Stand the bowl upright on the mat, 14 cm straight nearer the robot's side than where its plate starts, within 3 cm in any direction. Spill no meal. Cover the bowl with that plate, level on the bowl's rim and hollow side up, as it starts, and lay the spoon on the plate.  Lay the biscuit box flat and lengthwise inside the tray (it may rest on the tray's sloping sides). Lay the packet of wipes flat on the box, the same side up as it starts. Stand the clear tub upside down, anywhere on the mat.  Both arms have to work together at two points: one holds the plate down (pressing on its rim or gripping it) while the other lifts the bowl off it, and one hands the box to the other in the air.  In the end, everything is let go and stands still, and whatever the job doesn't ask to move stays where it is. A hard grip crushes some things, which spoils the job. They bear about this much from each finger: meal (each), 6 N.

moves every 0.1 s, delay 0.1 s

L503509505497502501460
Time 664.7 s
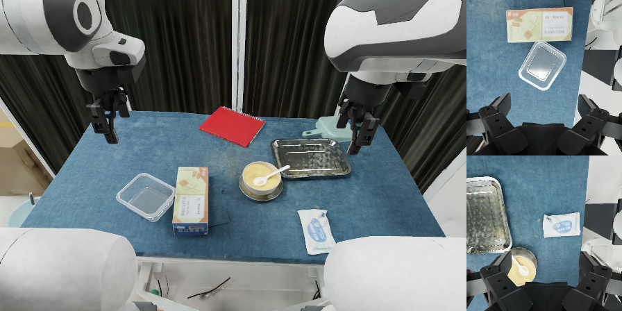C545 R567602364499600498497498400085e565514248 L440600366501600499502499400085e440513252

L505518509493504502460
L508528516490505502460
L509529519491504502460
L508528517492504502462
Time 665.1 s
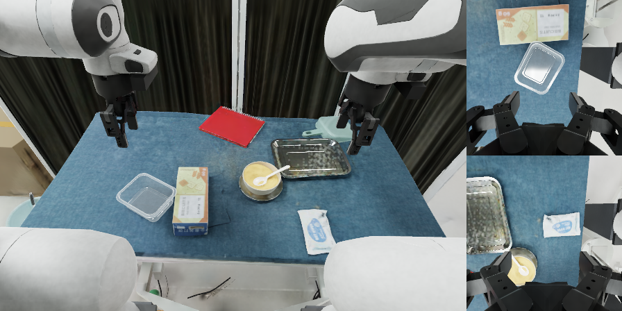C545 R567602364499600498497498400085e565514248 L443609371498599487496487401055e440509265

L509528516492505503471
L508528517492505503480
L508529518492504503489
L507528516492504502500
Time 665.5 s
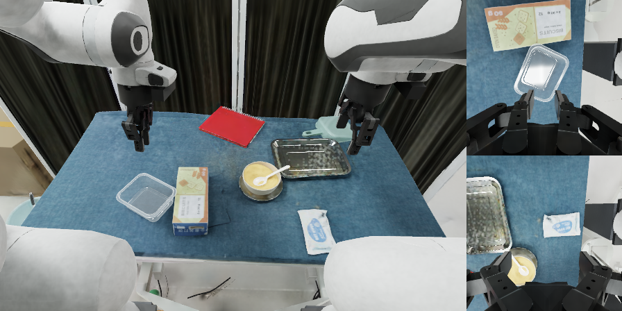C545 R567602364499600498497498400085e565514248 L447620376494597477490476403027e441506282

L508527515492504502500
L507525514492505502500
L506524512491505503500
L505521510491504503500
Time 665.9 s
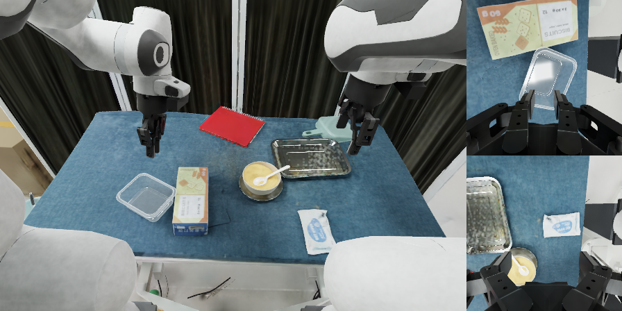C545 R567602364499600498497498400085e565514248 L450631381489594466485465407026e443508301

L505520510491504502500
L504517509491505502500
L503516508491505502500
L503515508492504503500
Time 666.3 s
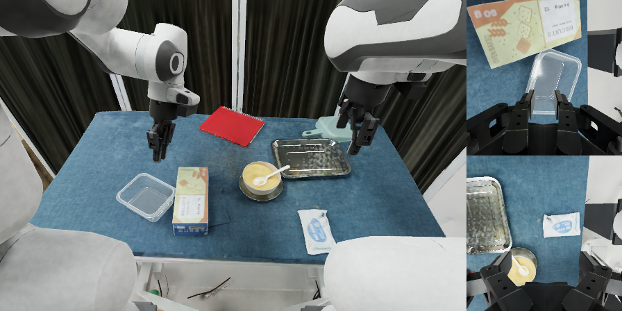C545 R567602364499600498497498400085e565514248 L452640384483588456480453414026e445513316

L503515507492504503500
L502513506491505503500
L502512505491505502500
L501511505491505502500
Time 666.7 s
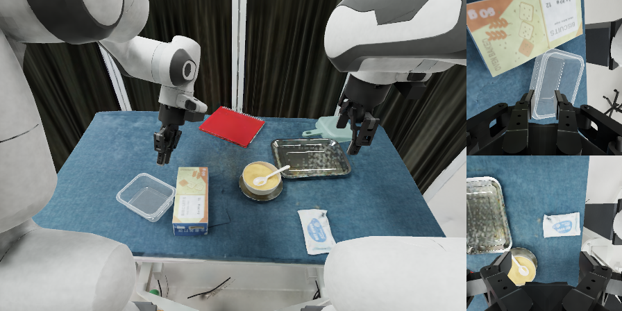C545 R567602364499600498497498400085e565514248 L453646386477581447477442422026e447520328

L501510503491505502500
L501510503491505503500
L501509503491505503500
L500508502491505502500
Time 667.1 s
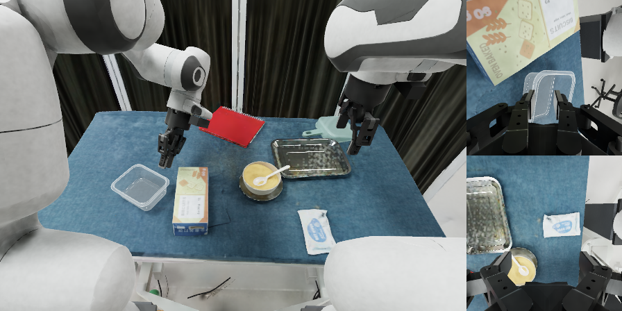C545 R567602364499600498497498400085e565514248 L453650387470573439474432431026e449527337

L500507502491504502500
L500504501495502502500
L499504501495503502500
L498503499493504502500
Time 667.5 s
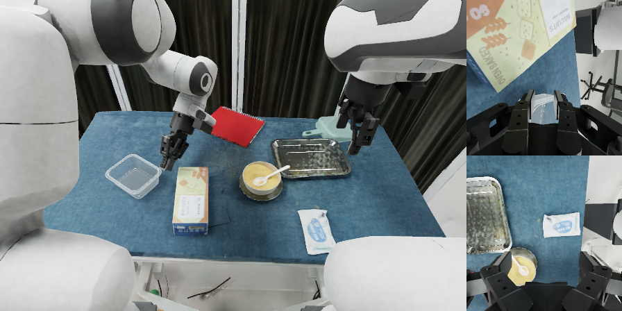C545 R567602364499600498497498400085e565514248 L453653387465566433473425440026e451534344

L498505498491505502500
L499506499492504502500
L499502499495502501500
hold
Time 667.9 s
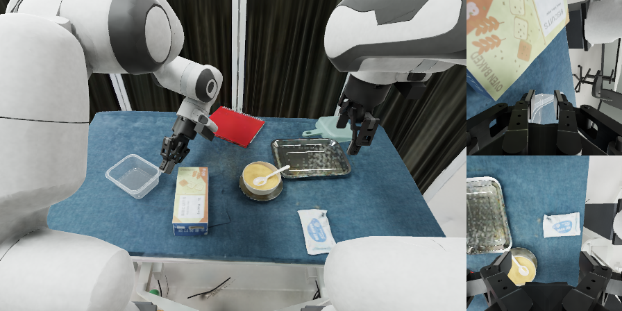C545 R567602364499600498497498400085e565514248 L453655386459557429472418450026e453538347

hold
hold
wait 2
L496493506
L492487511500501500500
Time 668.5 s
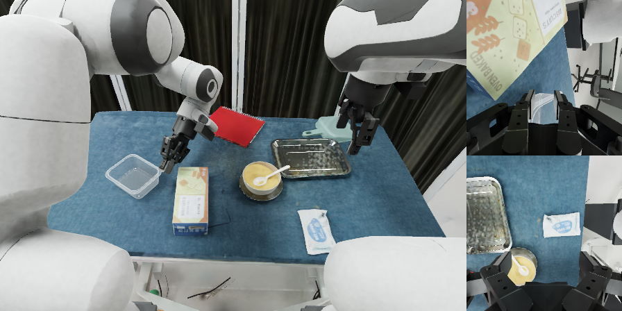C545 R567602364499600498497498400085e565514248 L452654387459557428472418451026e453539348

L488486516
L488490516
L489496515500501500500
L489498516
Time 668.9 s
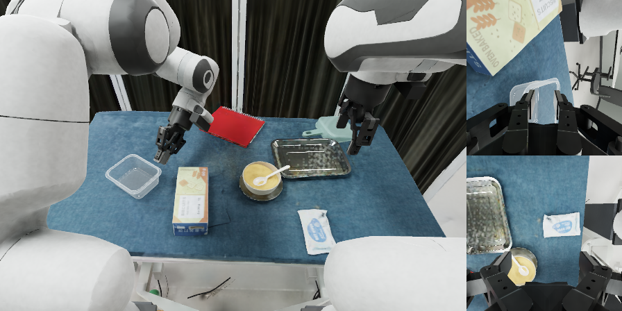C545 R567602364499600498497498400085e565514248 L448650393459557429471418451026e452540348

L490500514
L490500514500501501500
L491502513
L493502512500502500500
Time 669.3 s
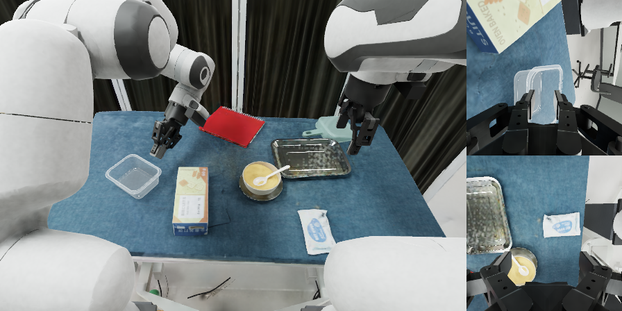C545 R567602364499600498497498400085e565514248 L444650398458557430471418451026e451542350

L493502510
L493503509
L494504508
L494505508499501500500
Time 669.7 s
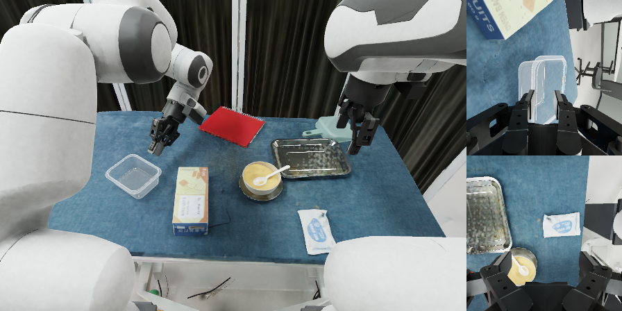C545 R567602364499600498497498400085e565514248 L441651403457558430470418451026e451546353

L495504507
L496504506
L498502504
L498503503500501501500
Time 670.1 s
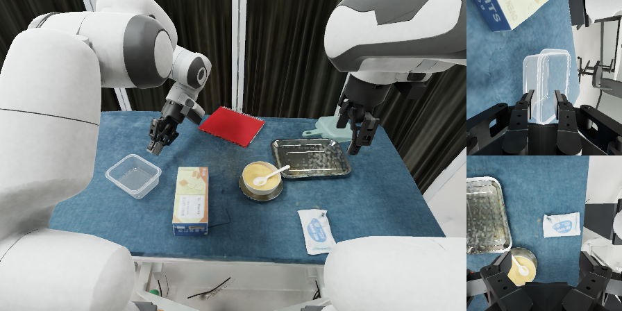C545 R567602364499600498497498400085e565514248 L440653405457557430469418452026e451549354

L497504504
L497505504500502500500
L498505504
L499503502
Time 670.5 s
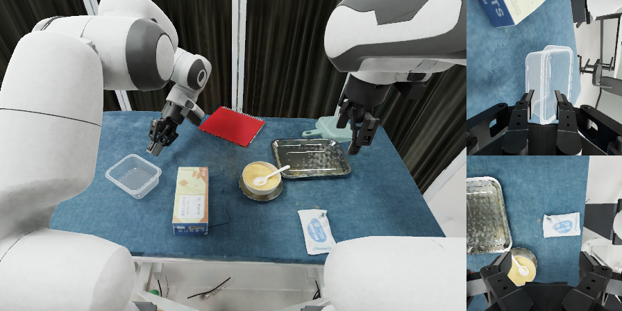C545 R567602364499600498497498400085e565514248 L439654406456557431469418452026e451550355

L499501501
L499501501
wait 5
L498503497
L496506494500501500500
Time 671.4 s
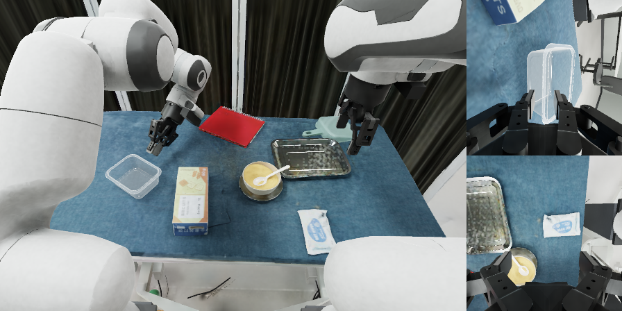C545 R567602364499600498497498400085e565514248 L439655406455557431469418452026e451550355

L494507491
L495505492
L495503493
L496505494
